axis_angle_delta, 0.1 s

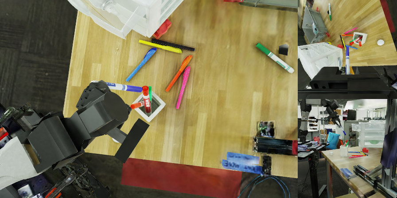R 452 -27 274, 53 11 -84, -82 -19 -54, 11. Camera 459 -174 1023, 7 7 -100, 72 -69 0

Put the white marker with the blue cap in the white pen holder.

position: 0.2 -2.2 0.6; rotation: 0.74 0.31 -0.60 15.9; gripper: 0.0
